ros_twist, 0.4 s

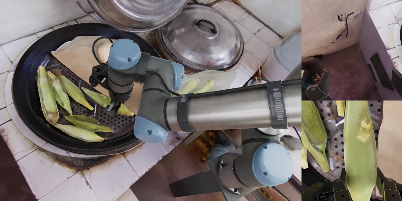R 374 -120 78, 1 2 -100, 64 -77 0, 43. L 375 527 420, 48 -3 -87, -2 -100 2, 88. Camera 71 0 756, 38 -32 -87, -37 -91 18

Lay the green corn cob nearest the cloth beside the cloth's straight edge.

right_twist: {linear: {x: 0.015, y: -0.017, z: -0.064}, angular: {x: 0.01, y: -0.01, z: -0.11}}
right_gripper: {position: 0.003}
left_twist: {linear: {x: 0.000, y: 0.000, z: 0.000}, angular: {x: 0.00, y: 0.00, z: 0.00}}
left_gripper: {position: 0.088}
